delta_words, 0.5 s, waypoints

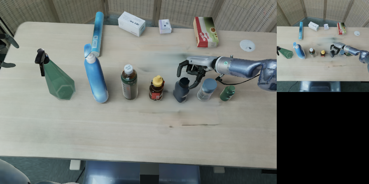R 180 723 424, -72 49 -50, -48 17 86, 63, tips -45 82 122, -60 136 133, -60 81 85, -71 68 75, -75 71 47. L -420 590 446, 69 71 12, -4 -14 99, 60, tips -10 83 128, 3 135 140, 8 93 80, 28 73 79, 50 83 86. Camera 848, 0 89 46, 100 0 0

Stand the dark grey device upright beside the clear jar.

R right 32 up 22 away 23 tipaway 0 open 8t500500500i500500500 L right 0 tipaway 0 open 4t500501500i500500500m500500500
